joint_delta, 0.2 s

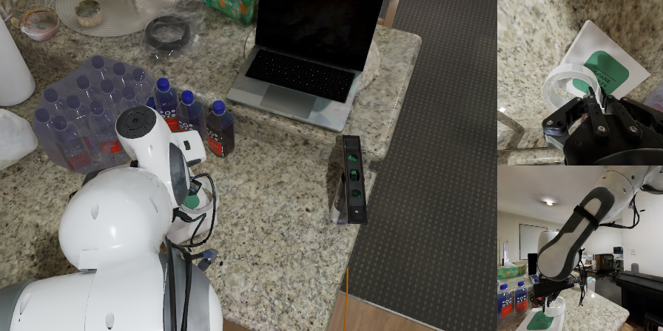R joints 7 -3 15 -142 -10 151 41, 488 183 105, 22 -2 -98, 16 99 1, 13. Camera -10 -130 1034, 54 16 -83, 29 -96 0

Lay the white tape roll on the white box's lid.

R514515516531489471522487
